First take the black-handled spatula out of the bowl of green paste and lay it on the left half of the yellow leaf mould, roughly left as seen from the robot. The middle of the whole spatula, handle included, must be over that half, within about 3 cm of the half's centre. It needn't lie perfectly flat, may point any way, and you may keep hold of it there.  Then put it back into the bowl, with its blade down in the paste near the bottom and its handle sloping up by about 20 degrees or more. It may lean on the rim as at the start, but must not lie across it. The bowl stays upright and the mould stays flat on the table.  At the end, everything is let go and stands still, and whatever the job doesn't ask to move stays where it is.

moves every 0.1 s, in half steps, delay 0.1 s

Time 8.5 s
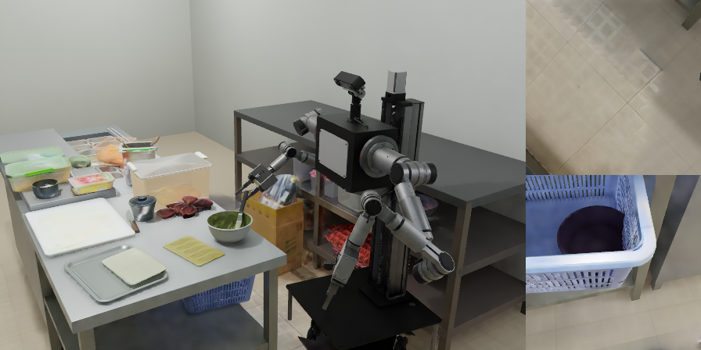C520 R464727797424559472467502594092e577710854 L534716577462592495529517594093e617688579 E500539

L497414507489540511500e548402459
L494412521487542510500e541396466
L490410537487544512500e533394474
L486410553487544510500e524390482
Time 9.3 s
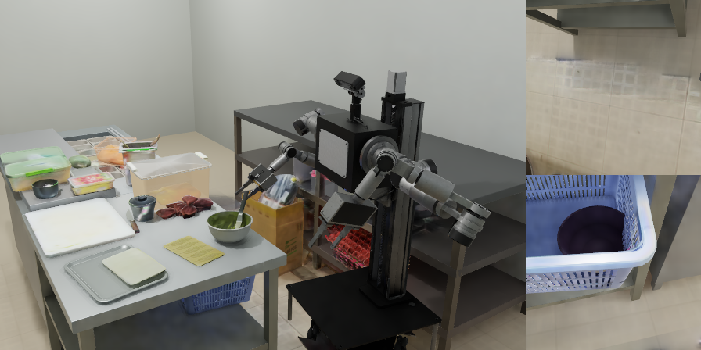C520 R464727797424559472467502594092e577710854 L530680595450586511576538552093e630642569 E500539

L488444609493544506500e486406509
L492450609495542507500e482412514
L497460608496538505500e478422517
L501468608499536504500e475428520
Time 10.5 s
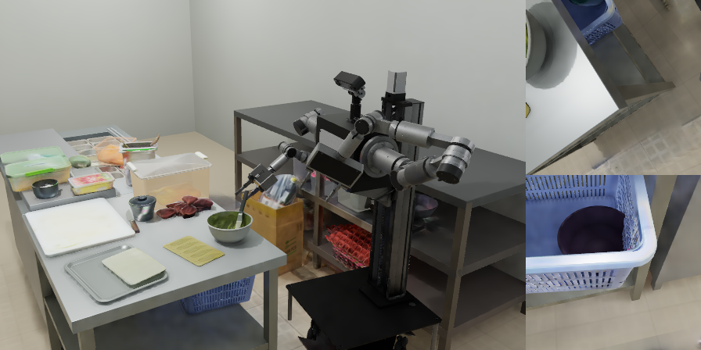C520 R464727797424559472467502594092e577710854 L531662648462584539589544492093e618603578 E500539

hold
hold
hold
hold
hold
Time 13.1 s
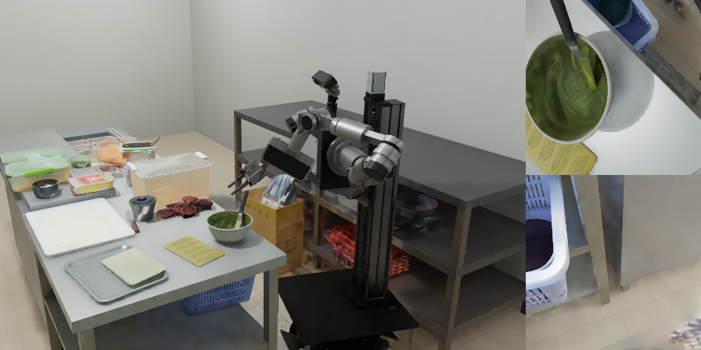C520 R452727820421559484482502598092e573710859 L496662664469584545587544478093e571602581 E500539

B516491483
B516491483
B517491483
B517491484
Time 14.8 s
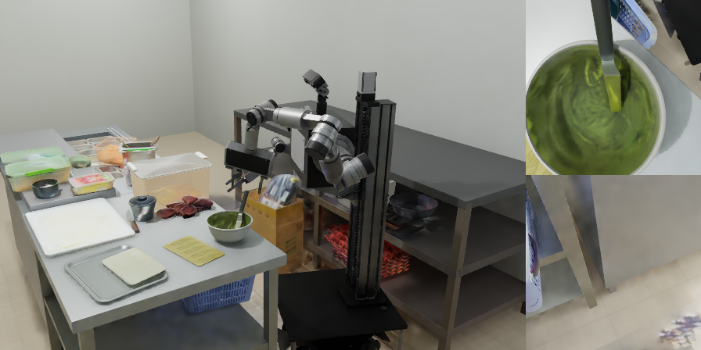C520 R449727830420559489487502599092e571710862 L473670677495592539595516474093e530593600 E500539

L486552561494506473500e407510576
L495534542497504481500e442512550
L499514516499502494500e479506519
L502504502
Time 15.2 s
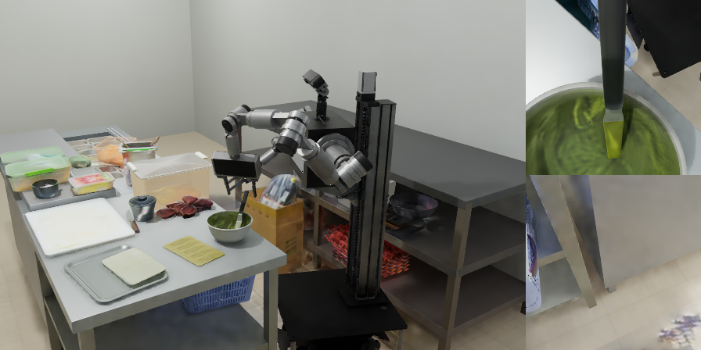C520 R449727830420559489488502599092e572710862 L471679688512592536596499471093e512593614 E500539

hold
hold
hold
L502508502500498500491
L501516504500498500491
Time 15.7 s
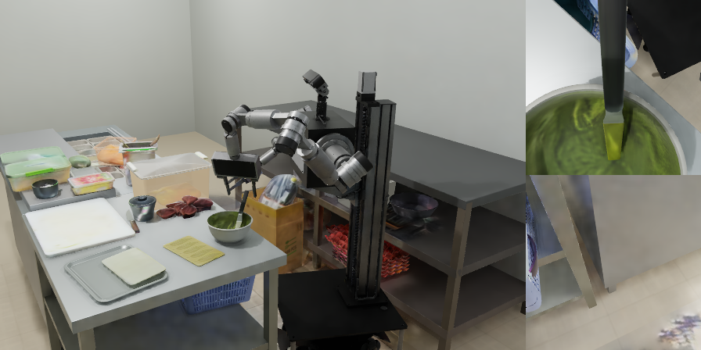C520 R449727830420559489488502599092e572710862 L471679688512592536596499471091e511594614 E500539

L501518504500498500487e486526486
L501518504500498500490e485532481
L501520506502500500486
L503518507500500500489
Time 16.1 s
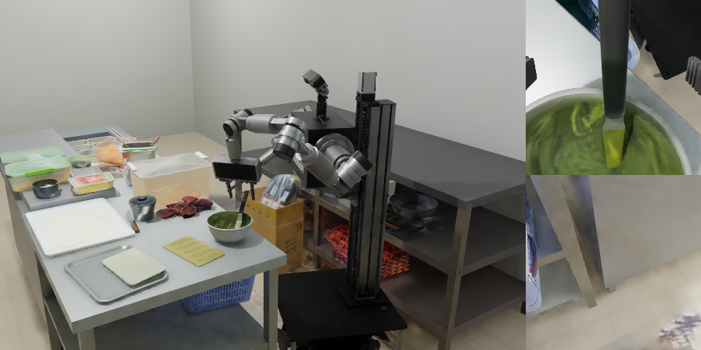C520 R449727830420559489488502599092e572710862 L471683689511592536596499472075e510597612 E500539

L503520507500498498477
L503524509500498500481e487520494
L501514504500500500490e489520492
L499510504500502500486
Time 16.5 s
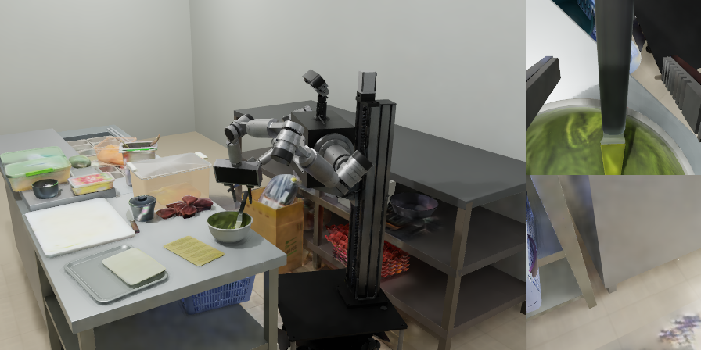C520 R449727830420559489488502599092e572710862 L471687691511592537596499473053e508600611 E500539

L501514506500500500487
L501512504500500500490
L502508502500500500494
hold
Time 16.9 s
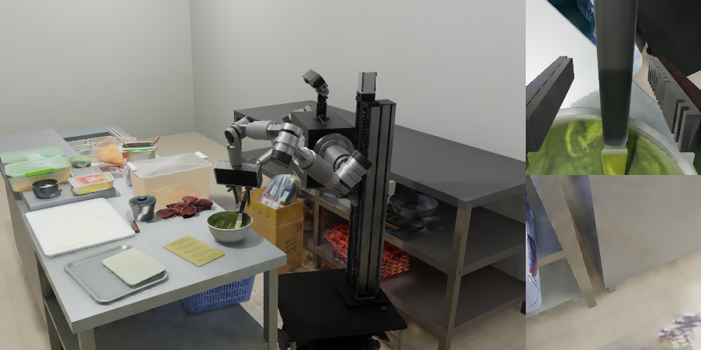C520 R449727830420559489488502599092e572710862 L472689692511592537596500472038e507601611 E500539

hold
L498500500500500500463
L498500500500500500464
L502502500500500500475
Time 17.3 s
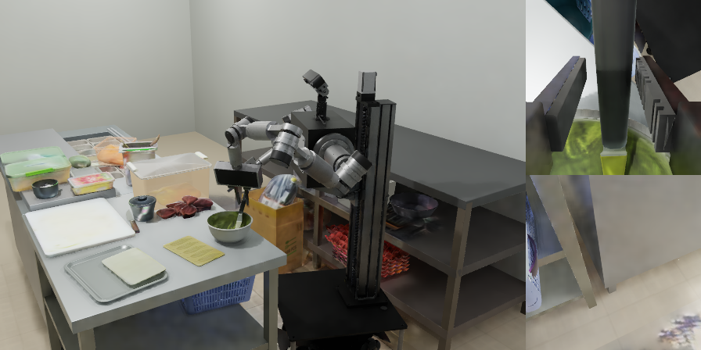C520 R449727830420559489488502599092e572710862 L472689692511592537596500472021e507601611 E500539

L500500500500500500486
L498500500500500500486
L500500500500500500486
L501490504
L503480509
L503480505485500504490e498480528
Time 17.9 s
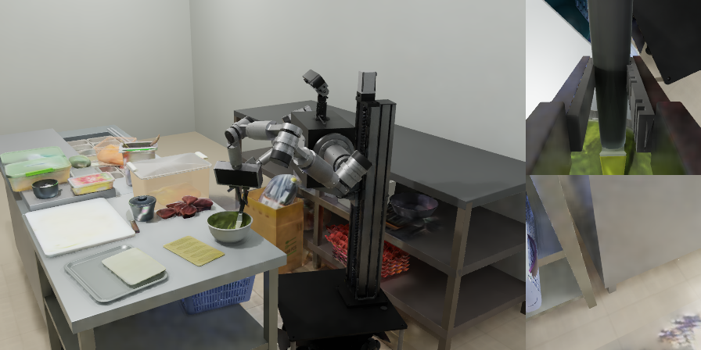C520 R449727830420559489488502599092e572710862 L472688692511592537596499472016e507600613 E500539

L500484500472500508490e498460554
L498484500468500509490
L498484500468500509490
L500484500468502509490
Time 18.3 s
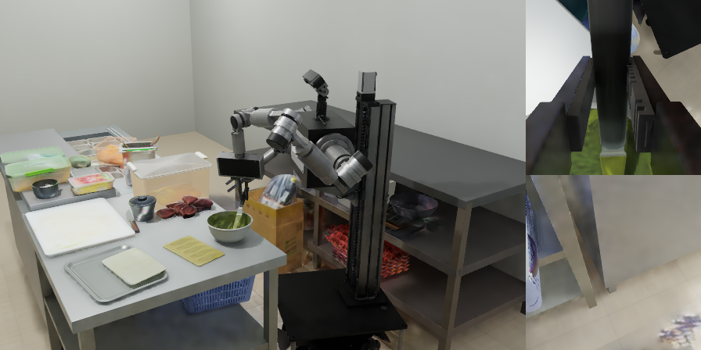C520 R449727830420559489488502599092e571710862 L472684693506598519596499473016e507592623 E500539

L500482498468502509490
L500482498468500509490
L500484498468500509490
L500492500481502505490
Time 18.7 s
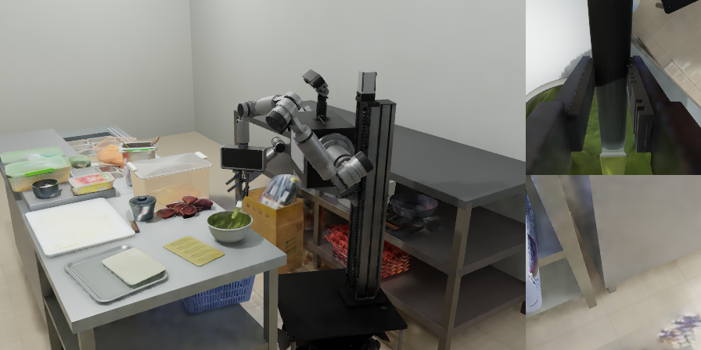C520 R449727830420559489488502599092e571710862 L472681692500600495596499473016e509584639 E500539

hold
hold
hold
L487500494500494500490e496504499
L451504476504478499490e483516493
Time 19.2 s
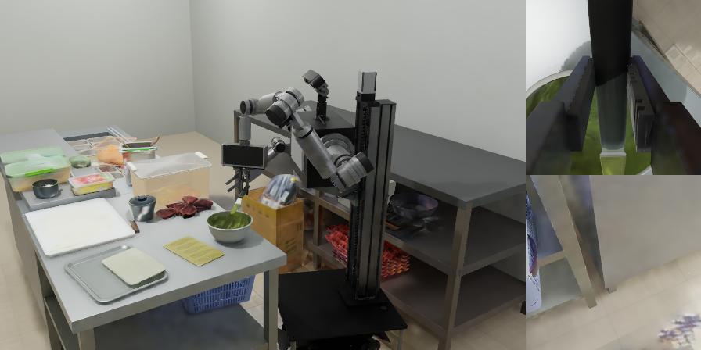C520 R449727830420559489488502599092e571710862 L471680692498599489596499473016e509583645 E500539

L411512448507460497490e468530485
L384522415505446497490e456544481
L377532382502438498490e453552478
L391540357498438498490e455556475
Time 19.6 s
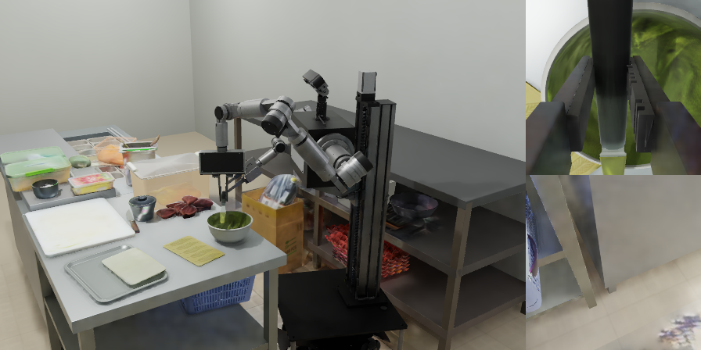C520 R449727830420559489488502599092e571710862 L451683678502600493600498506016e503590642 E500539

L410542350494444499490e461554478
L439538371494458499490e470544483
L470524418496474499490e483528489
L490510470498490500490e495510495
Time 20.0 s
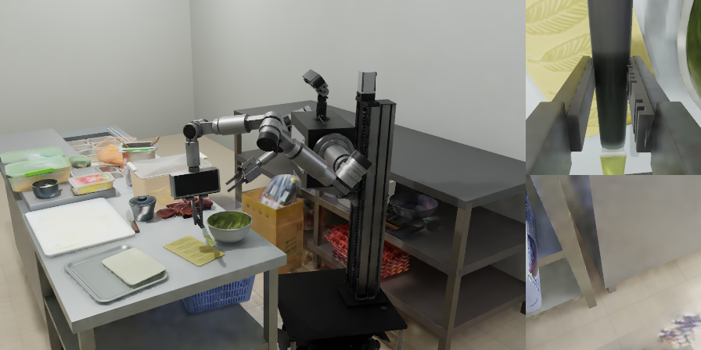C520 R449727830420559489488502599092e571710862 L434690650505599491591499542016e495600638 E500539

hold
hold
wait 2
L500510500
L498520500
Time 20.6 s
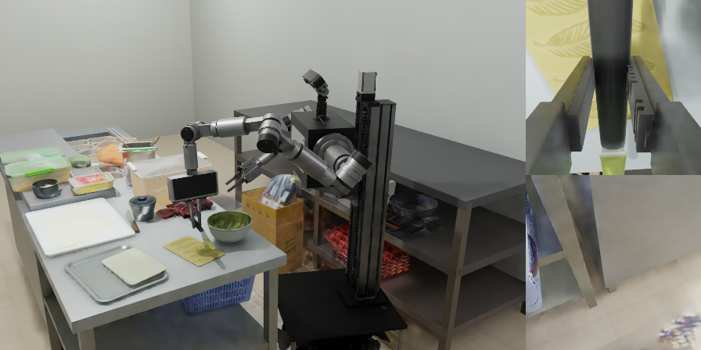C520 R449727830420559489488502599092e571710862 L433691647506599490590499544016e495601637 E500539

L498524498
L498524498
L498524500
L498524500
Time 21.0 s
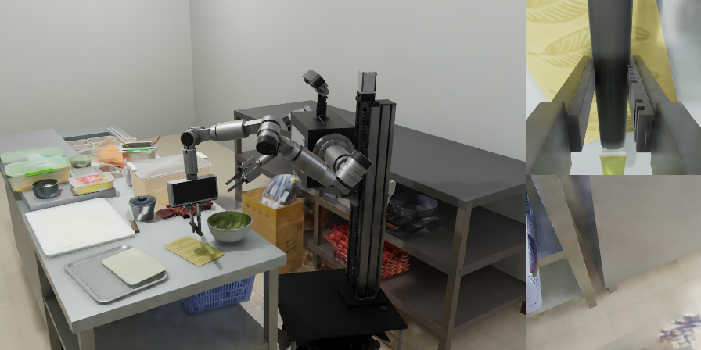C520 R449727830420559489488502599092e571710862 L433696648506599490590499544016e494603637 E500539

L500514500
L500512498
L498516498
L498516500
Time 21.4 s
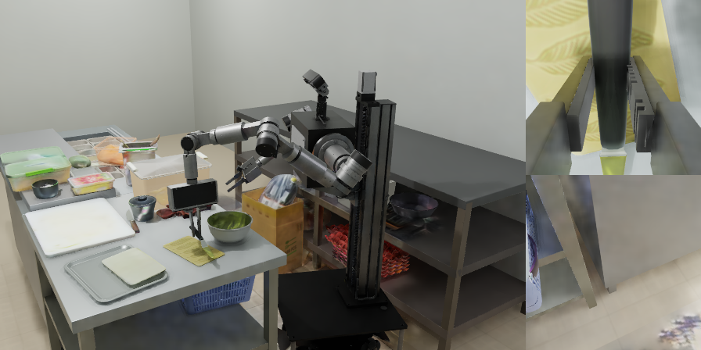C520 R449727830420559489488502599092e571710862 L433699647506599490590499544016e493604637 E500539

L500514500
L500514500
L500512500
L500510500
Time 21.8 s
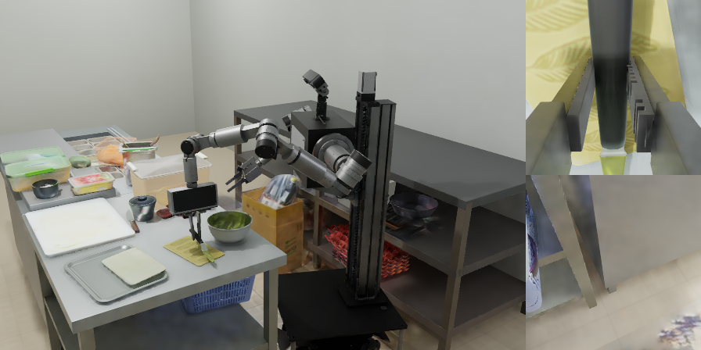C520 R449727830420559489488502599092e571710862 L432702647506599490590499544016e492605637 E500539

L500510500
L500510500
L498508500
L500508500
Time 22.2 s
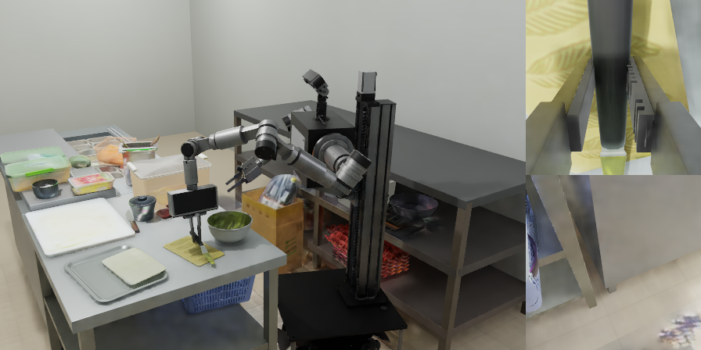C520 R449727830420559489488502599092e571710862 L432704647506599490590499544016e492606637 E500539

L500508500
L500506500
L500506500
L498504500
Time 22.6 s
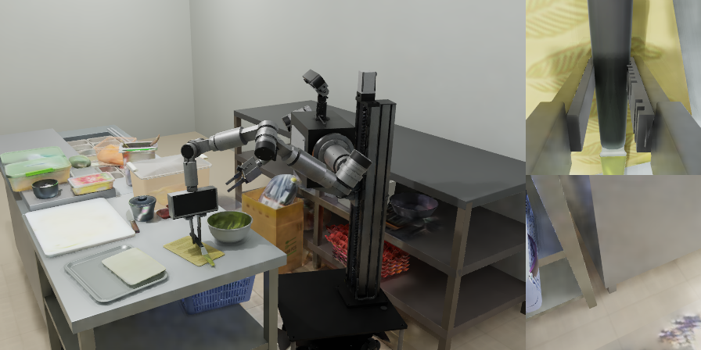C520 R449727830420559489488502599092e571710862 L432706647506599490590499544016e492606637 E500539

L500506500
L500506498
L500504500
L500506500
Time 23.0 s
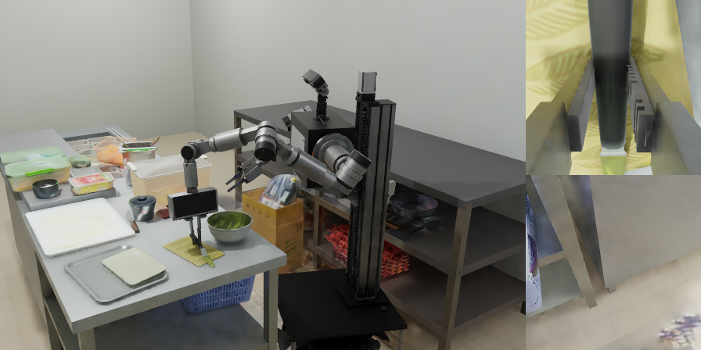C520 R449727830420559489488502599092e571710862 L432707647506599490590499544016e491607637 E500539

L500504500
L500504500
L498506500
L500506500
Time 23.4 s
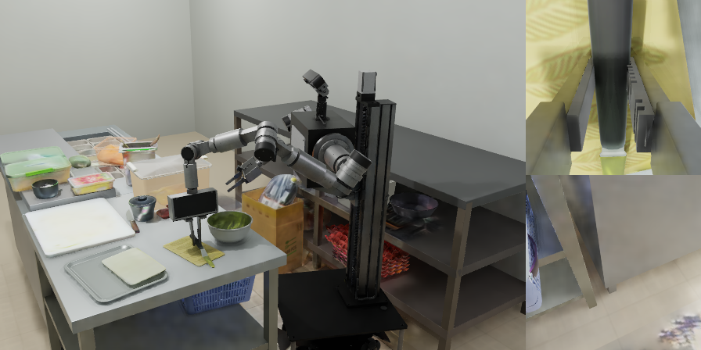C520 R449727830420559489488502599092e571710862 L432707647506599490590499544016e491607637 E500539

L500506500
hold
hold
hold
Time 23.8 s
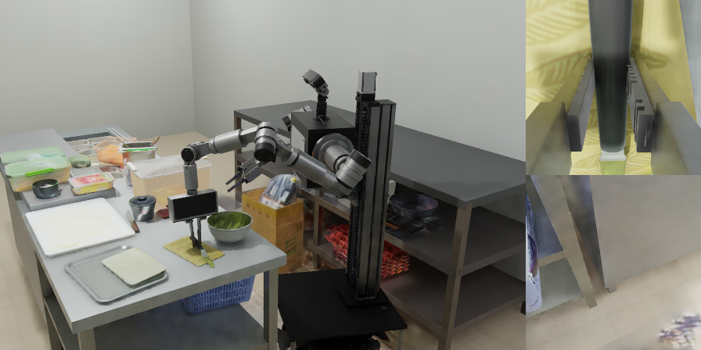C520 R449727830420559489488502599092e571710862 L432708647506599491590499544016e491607637 E500539

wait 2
L500488500
L500476500
L500474500
L500474500502500502490
L500474500
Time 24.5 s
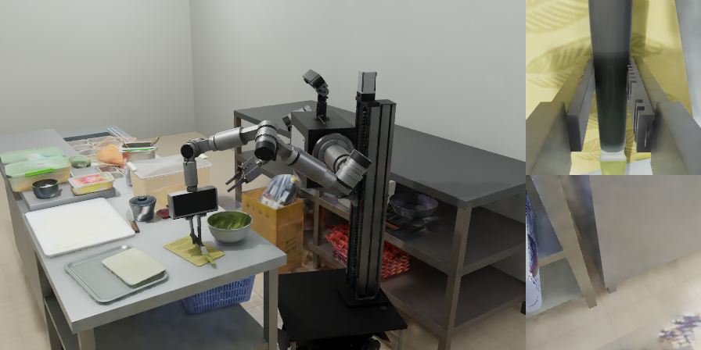C520 R449727830420559489488502599092e571710862 L433704647506599490590499544016e492606637 E500539

L500472500
L500472502502500500490
L500472502
L500474500502500502490
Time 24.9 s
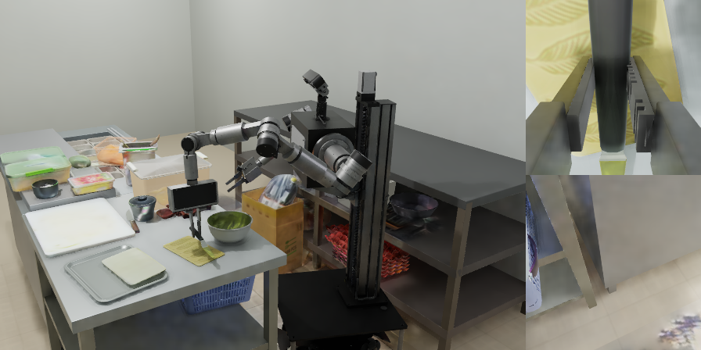C520 R449727830420559489488502599092e571710862 L433698647505599491590499544016e494603636 E500539

L500474500
L500472500504500503490
L500474502
L500484500
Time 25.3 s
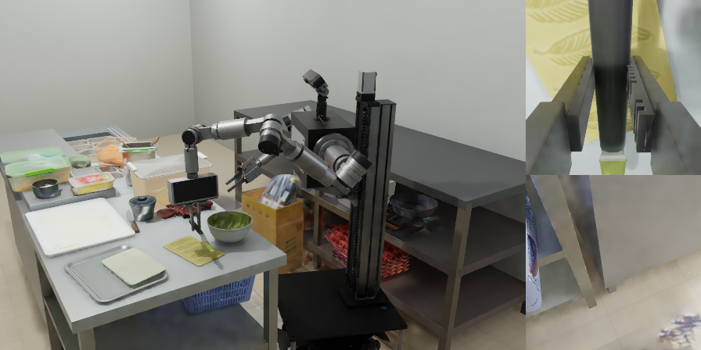C520 R449727830420559489488502599092e571710862 L432693647504600493590500544016e495601635 E500539

hold
hold
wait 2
L505496519502506500490e502496502
L524484565504522499490e511482508
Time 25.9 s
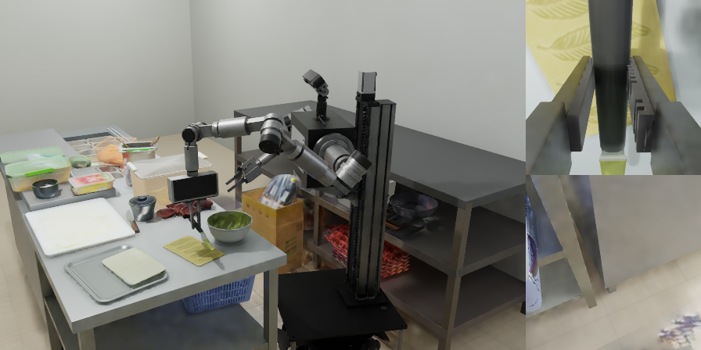C520 R449727830420559489488502599092e571710862 L433691647503600494590500544016e496599635 E500539

L553470612506538499490e522466514
L583458641506552501490e536452516
L609454645504560501490e542448519
L622460626498562502490e543450521
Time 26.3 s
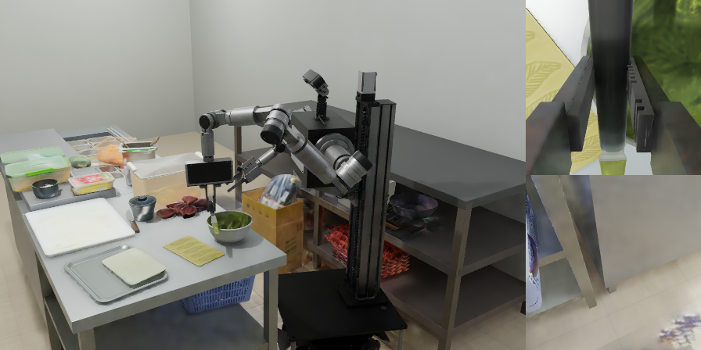C520 R449727830420559489488502599092e571710862 L447684672503600497599498513016e502592637 E500539

L621470596493558503490e542456519
L600482560493546503490e536466514
L560492530495528503490e523480508
L520496511500510502490e510492502
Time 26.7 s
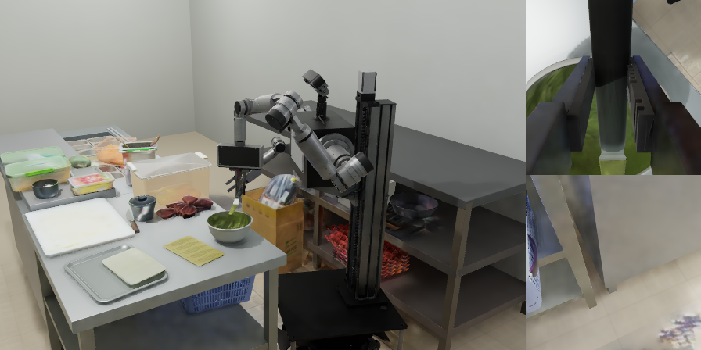C520 R449727830420559489488502599092e571710862 L470679691500600493597498475016e509584641 E500539

L504500503
hold
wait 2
L500506502511498496490
L501512504523498494490
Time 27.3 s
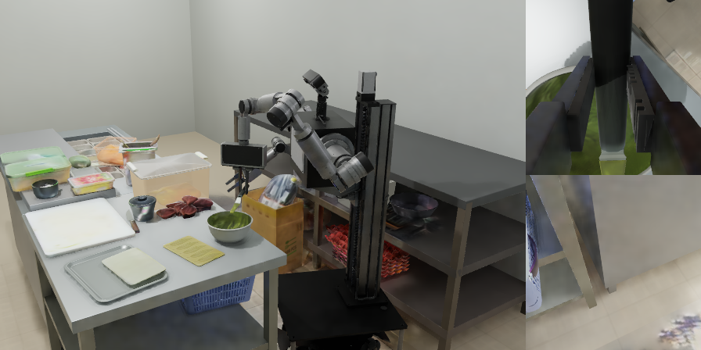C520 R449727830420559489488502599092e571710862 L472679692499600495596499472016e510584640 E500539

L501512504528500492490
L501514504528500492490
L499514504528498492490
L502514502528498492490
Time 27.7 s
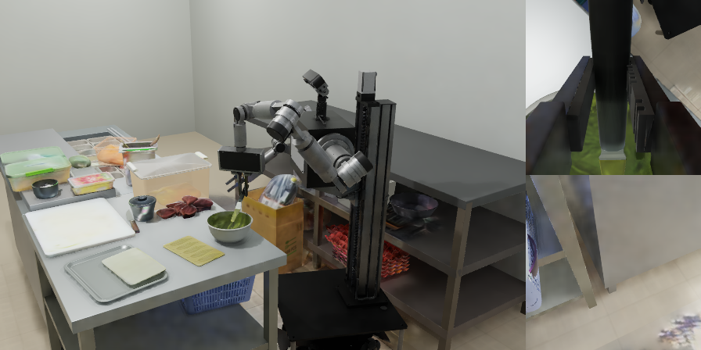C520 R449727830420559489488502599092e571710862 L472681692505599514596499472016e508590627 E500539

L502514502526500492490
L500512502528500492490
L502512502528498492490e494562436
L502514502526498490490e493566440
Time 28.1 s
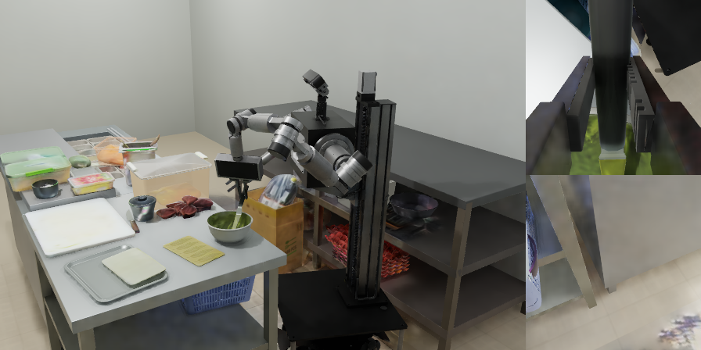C520 R449727830420559489488502599092e571710862 L472684693510593534596499472016e507599614 E500539

L500516500515500494490
L499516496
L499512496
L498510498
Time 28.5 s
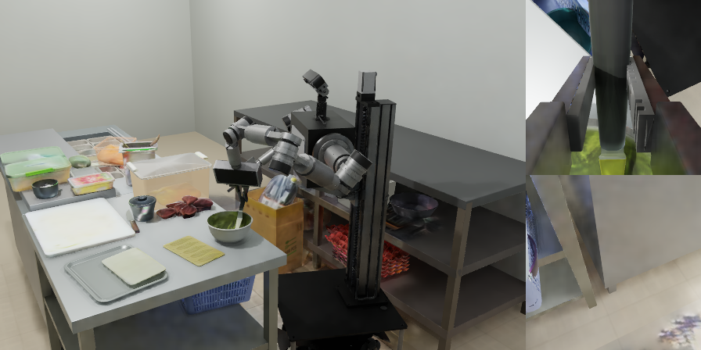C520 R449727830420559489488502599092e571710862 L472687693513589543596499473016e506607607 E500539

L500506500
hold
L500502500500500500522
L500502500500500500522
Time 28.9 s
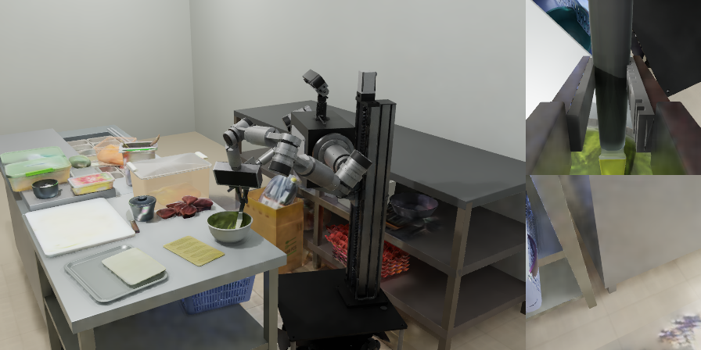C520 R449727830420559489488502599092e571710862 L472688693513589543596499472018e506607607 E500539

L500500500500500500516
hold
hold
hold
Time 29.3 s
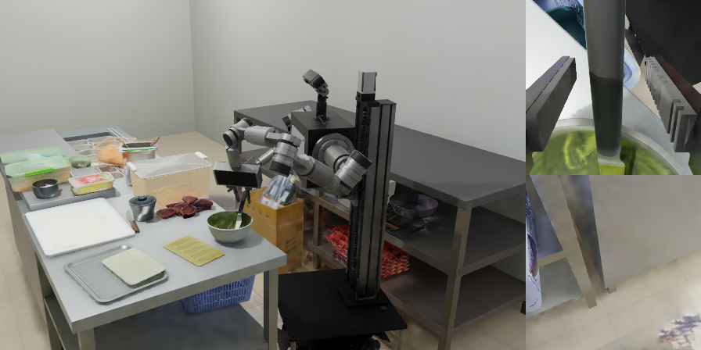C520 R449727830420559489488502599092e571710862 L472688693513589543596499472036e506607607 E500539

hold
L499492494500500500509
L498482490500500500509
L498478490500500500513
L496476489500500500510
L496476489500500500513
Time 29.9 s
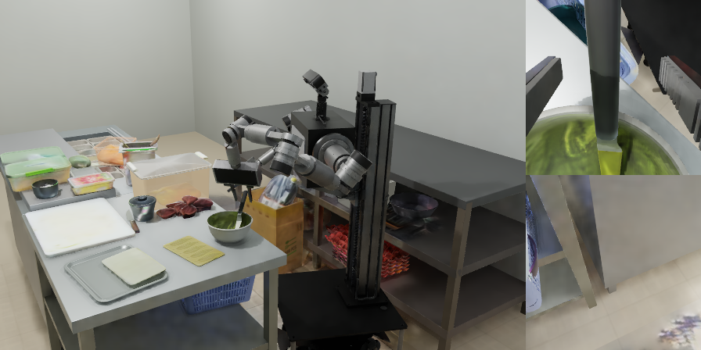C520 R449727830420559489488502599092e571710862 L472685691514590542596498473053e507607606 E500539

L498476490500500500509e504506490
L498476488500500500513e504508490
L496476487500500500510
L496476489500500500514
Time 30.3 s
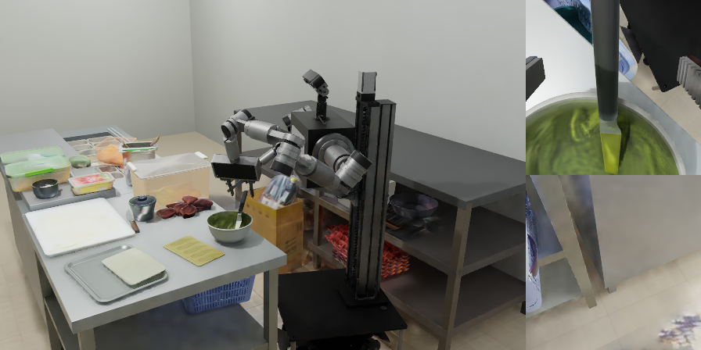C520 R449727830420559489488502599092e571710862 L471679688513589543596499473071e508607605 E500539

L498476490500500500510
L498476488500500500513
L496476487500500500509
L499488494e499508496
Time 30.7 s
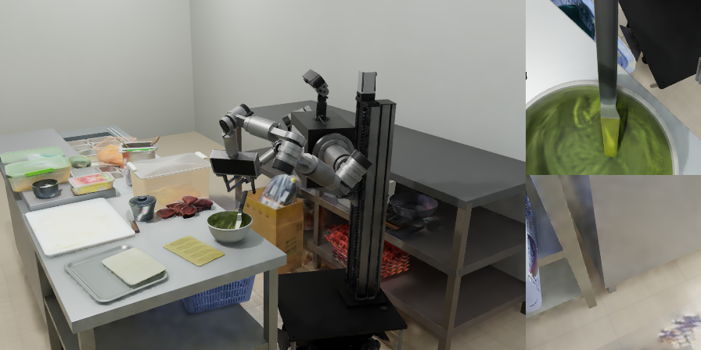C520 R449727830420559489488502599092e571710862 L470674685514589542596498473090e509606604 E500539

Le497510495
hold
hold
hold
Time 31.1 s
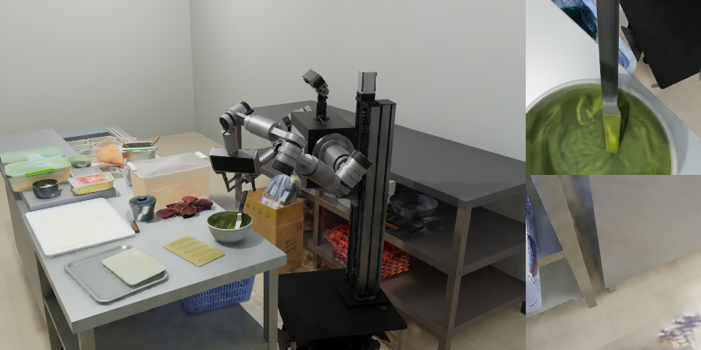C520 R449727830420559489488502599092e571710862 L470672685513589543596499473092e509606604 E500539

hold
hold
hold
hold
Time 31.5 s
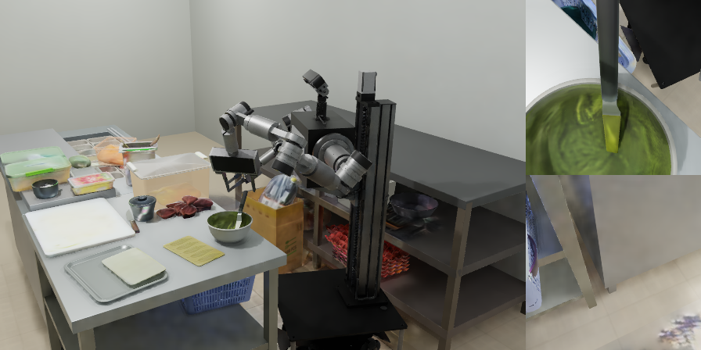C520 R449727830420559489488502599092e571710862 L470673685513589543596499473092e509606604 E500539

hold
hold
hold
hold
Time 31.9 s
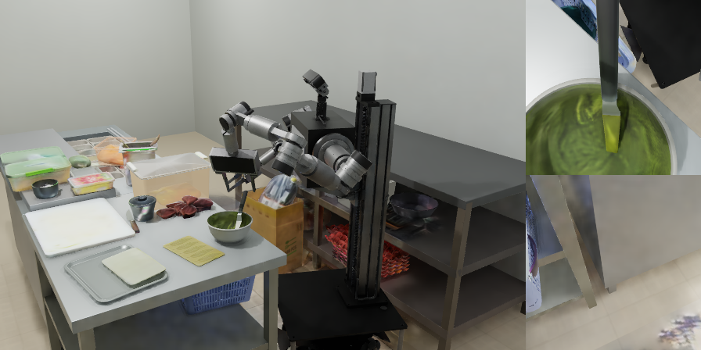C520 R449727830420559489488502599092e571710862 L470673685513589543596499473092e509606604 E500539

hold
hold
hold
hold
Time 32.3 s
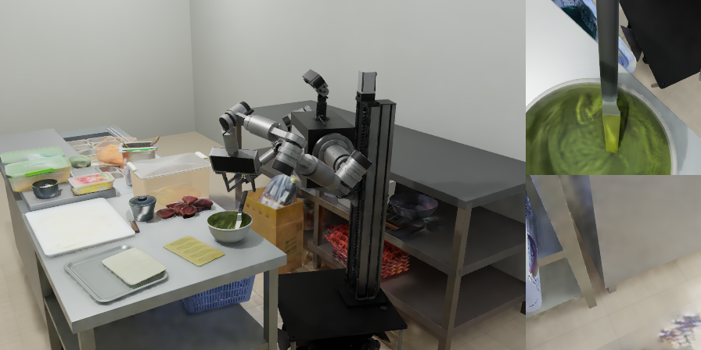C520 R449727830420559489488502599092e571710862 L470673685513589543596499473092e509606604 E500539

done
